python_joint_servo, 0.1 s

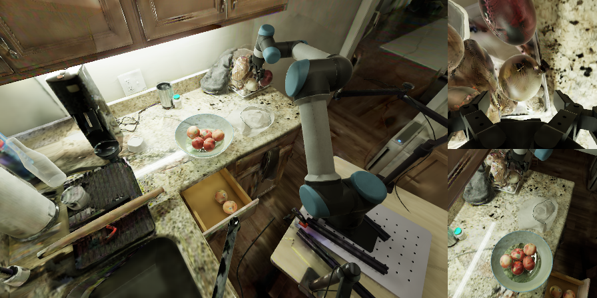R joints -220 -39 52 -115 -87 76, 753 -443 134, 20 -9 -97, -88 42 -22, 84. Camera 153 578 832, 41 -49 -77, -77 -64 0
arm.servo_j([-3.844, -0.689, 0.913, -2.011, -1.513, 1.318])
arm.gripper.move(0.084)

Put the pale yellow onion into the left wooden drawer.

arm.servo_j([-3.847, -0.671, 0.888, -2.003, -1.512, 1.316])
arm.gripper.move(0.085)
